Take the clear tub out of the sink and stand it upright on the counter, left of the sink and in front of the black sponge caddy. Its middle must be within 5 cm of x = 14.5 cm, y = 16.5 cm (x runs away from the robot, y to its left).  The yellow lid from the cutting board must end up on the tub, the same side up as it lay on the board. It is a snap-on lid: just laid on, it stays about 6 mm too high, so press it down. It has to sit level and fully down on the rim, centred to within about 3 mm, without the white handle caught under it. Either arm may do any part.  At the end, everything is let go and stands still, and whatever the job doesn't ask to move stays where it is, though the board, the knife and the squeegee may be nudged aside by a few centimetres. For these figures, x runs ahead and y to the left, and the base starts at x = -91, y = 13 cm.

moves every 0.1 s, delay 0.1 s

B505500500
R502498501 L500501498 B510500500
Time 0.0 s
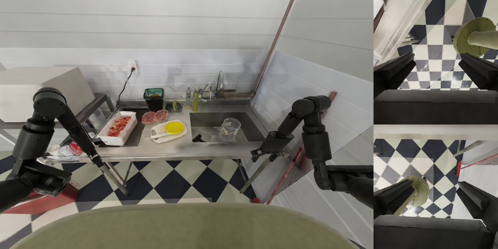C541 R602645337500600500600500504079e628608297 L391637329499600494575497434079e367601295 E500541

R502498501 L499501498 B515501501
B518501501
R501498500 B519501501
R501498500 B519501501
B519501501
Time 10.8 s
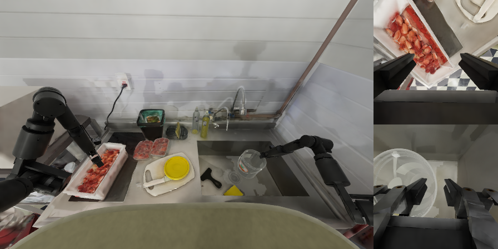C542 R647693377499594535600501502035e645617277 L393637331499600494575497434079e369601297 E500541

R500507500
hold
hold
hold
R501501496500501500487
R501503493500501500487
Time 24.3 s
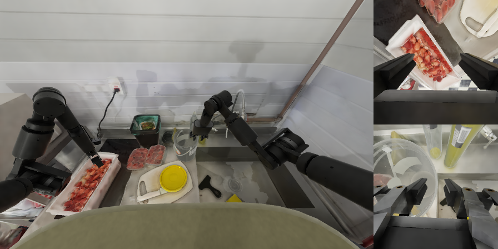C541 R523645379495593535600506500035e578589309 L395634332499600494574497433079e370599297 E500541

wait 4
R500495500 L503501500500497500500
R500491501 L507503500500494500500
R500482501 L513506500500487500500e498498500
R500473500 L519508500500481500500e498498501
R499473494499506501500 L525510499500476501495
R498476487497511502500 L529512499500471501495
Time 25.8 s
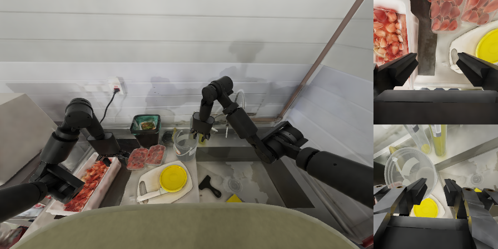C541 R523631366500596526590511458035e572583310 L418644332502600495599498512072e383605299 E500541

R495505472494524505500 L531513499500470500495e518508498
R494509472494524506500 L531513499500470500494e517506499
R493513472494524506500e496512493 L531512499500470501500
R491521472493524505507e498515492 L532512499500469501500
R490528472493524505507 L531513499500470500500
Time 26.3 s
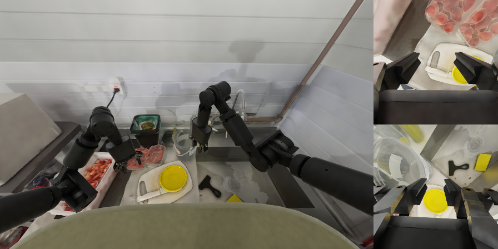C541 R520636351499599515559513420036e568589305 L435651331504600497574499567065e397611297 E500541

R488532473494524505511 L531513499500470500495e524508494
R488535474494524505507 L532513499500470501495e522505494
R488534475494523505509 L531512499500470501495
R488533476494522505506e504523485 L531512499500470500500
R490526481495518505507e508517490 L527510499500475500500
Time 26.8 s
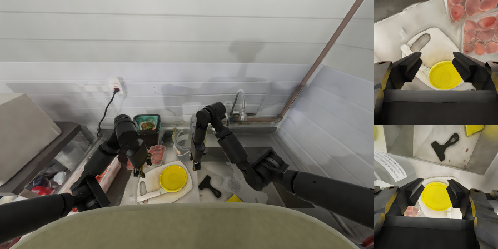C541 R513653337494600504515505401048e565602296 L451658331504600499522500598059e411616293 E500541

R493521484496514503505 L522509499500479500500e514501496
R495514490498510502500 L515506499500486500500e506500499
R497508494499505502500 L509503499500493500500
R499504497e507500503 L505501500500496500500
Re506497506
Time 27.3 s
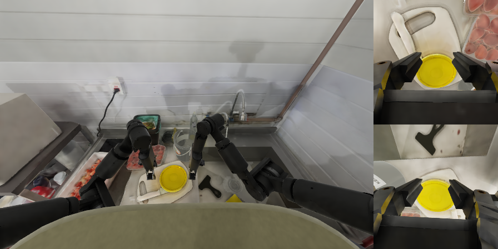C541 R510662330490599501495500400053e567608291 L460661331504600500493500600059e419617291 E500541

hold
hold
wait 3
R500506500 L500507500
R499512500 L500514499
R499524501 L500527499
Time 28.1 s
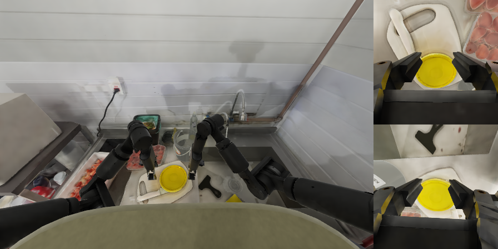C541 R510663331489599502494501400053e569609292 L461663331504600500492500600059e419618290 E500541

R499534502e509506498 L501537499
R499527501e509503501 L501529498
R500517501 L500519499
R500508500 L500509500
L500502499
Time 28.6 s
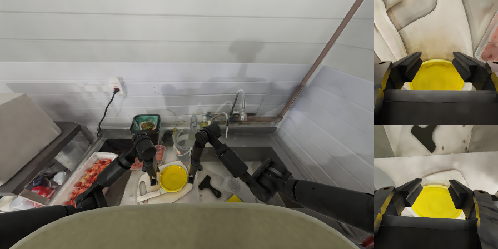C541 R509675332489599502494501400053e571612290 L461677330504600500492501600059e416622285 E500541

hold
hold
R501506499 L499505500
R503512498 L499510500
R502512498 L500511499
R500511500 L501510500
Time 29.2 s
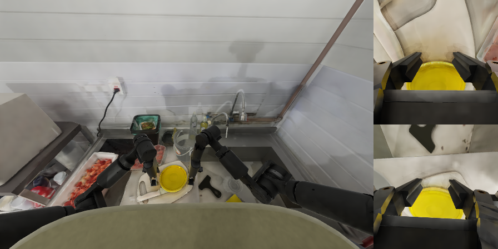C541 R509678331489599501494501400053e572613290 L461680330504600500492500600059e415623285 E500541

R496507501e501495505 L504507500
R494504500e500493507 L506504500
R492499501 L509501500
R489497501 L511499501
R493498501 L506499501
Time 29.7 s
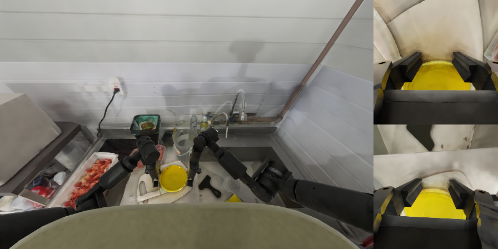C541 R508682331490599501494500400054e572612291 L464683330503600500492501600059e416623284 E500541

R497499501 L502500500
hold
hold
hold
L502499500
L502499500
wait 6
R498498500 L503499500
R497498500 L504498501
R497493501 L503493500500500498500
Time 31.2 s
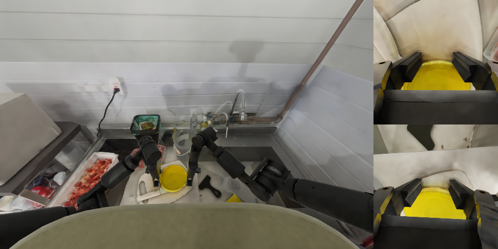C541 R508682331491600501494500400054e571611291 L464683331502600500492500600059e417623285 E500541

R497489500500500502500 L502489500500500496500
R497476500500500503500e508494509 L503477501501500495500
R498465501501500503500e508490513 L503466501501500495500
R498454503502499503500 L503454502502500496500
R498446503502500503500 L504446503503500496500
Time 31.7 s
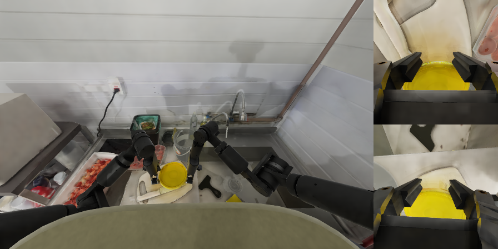C541 R508670331488599501494500400054e573607295 L464671331508600501492500600059e418621287 E500541

R499443504503500503500 L505443504503501495500
R499443504503500503500 L505443503502501495500
R501445510503500503500 L507445509503501496500
R503447516503499503500 L509447516503501496500
R509464530502499503500e511472520 L515463530502501495500
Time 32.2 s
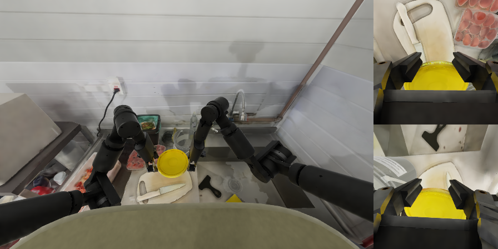C541 R509641335484599505493504400054e572597302 L465641334515599506491496599059e424610296 E500541

R514480542501500503500e517475519 L520479541501501495500
R516490546501500503500 L522490545501501495500
R517497547501500503500 L522497547501501495500e488470521
R517499547500500503500 L522499547501501495500e487467521
R517498547500500503500 L521498547501501495500
